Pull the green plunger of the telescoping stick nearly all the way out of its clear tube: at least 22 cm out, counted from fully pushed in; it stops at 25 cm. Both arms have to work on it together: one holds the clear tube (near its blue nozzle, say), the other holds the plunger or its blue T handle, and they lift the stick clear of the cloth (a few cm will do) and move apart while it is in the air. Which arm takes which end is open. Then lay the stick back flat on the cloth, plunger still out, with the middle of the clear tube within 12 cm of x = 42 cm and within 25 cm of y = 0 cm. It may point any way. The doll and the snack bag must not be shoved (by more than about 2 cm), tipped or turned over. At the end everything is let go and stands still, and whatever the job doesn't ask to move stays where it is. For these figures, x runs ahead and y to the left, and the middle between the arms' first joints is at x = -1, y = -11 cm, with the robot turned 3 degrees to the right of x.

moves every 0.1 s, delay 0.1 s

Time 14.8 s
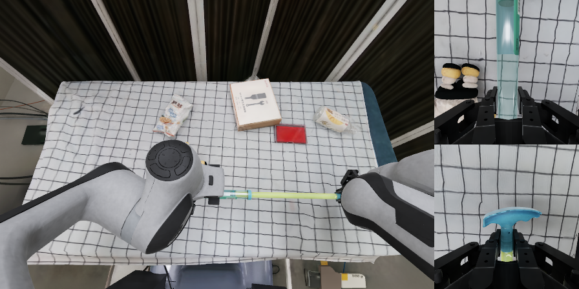C569 R595658265498600498497498400015e560519186 L481657268501600498498498400025e437518193

R502535488502498498490 L483540480502498500490
R499531493 L489535487
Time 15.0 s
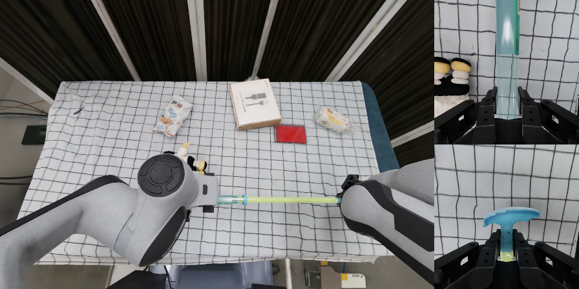C569 R597661263499600499498499400015e561519187 L478660264501600499498499400025e436518192

R499530497 L494534493
R498527499 L496531497
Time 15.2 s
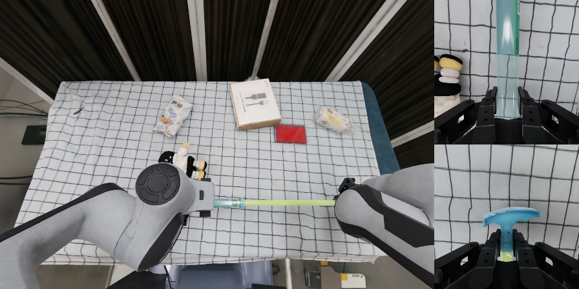C569 R597666261500600499499499400015e562520190 L477665262501600499499499400025e437518195

R497524500 L497529498
R497521500 L496526498
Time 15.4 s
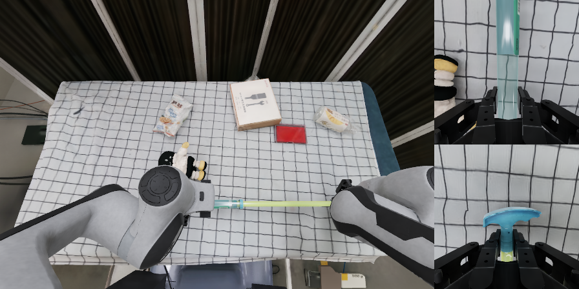C569 R597670261500600499499499400015e563522194 L477669262501600498499498400025e438519199

R496517501 L496522499
R497510501 L496516499
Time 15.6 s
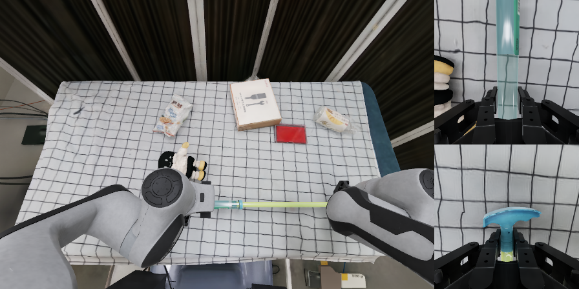C569 R597673261500600499499499400015e564523197 L477672262501600498499498400025e439520202

R497508502 L497514500
R497506503 L497513501
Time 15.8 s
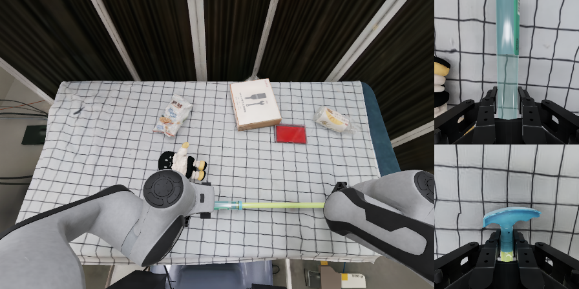C569 R597675260500600498499498400015e564523199 L477674261501600498499498400025e440521204

R497507503 L497513501
R497507503 L497513501
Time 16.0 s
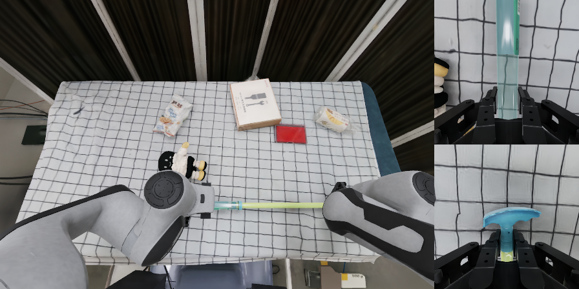C569 R597676260500600499499499400015e565524200 L477675261501600498499498400025e440521205

R497507503 L497513501
R497506503 L497512501
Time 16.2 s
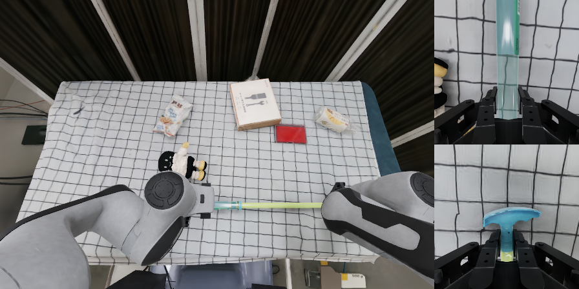C569 R597677261500600499499499400015e565524201 L476676261501600498499498400025e440522206

R498504503 L498511501
R498502503 L498509501
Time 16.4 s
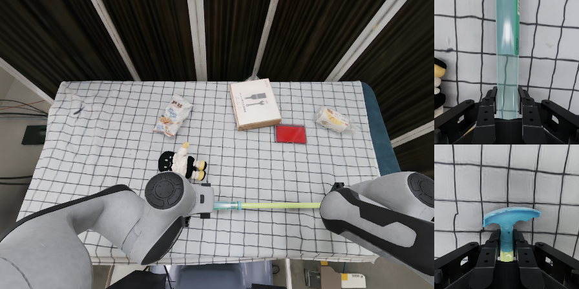C569 R597678261500600498499498400015e565525202 L476677261501600498499498400025e440522207

R499501502 L499508501
R499500502 L498507500
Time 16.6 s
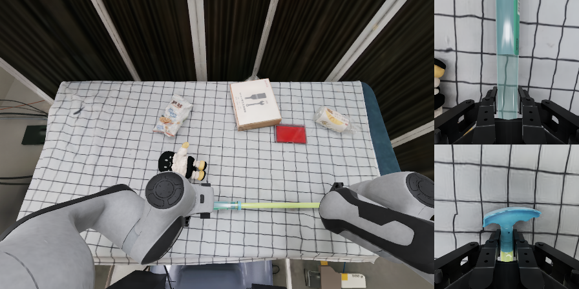C569 R597679261500600498499498400015e565525202 L476677262501600498499498400025e441522208

R498499502 L498506500
R498499502 L498506500
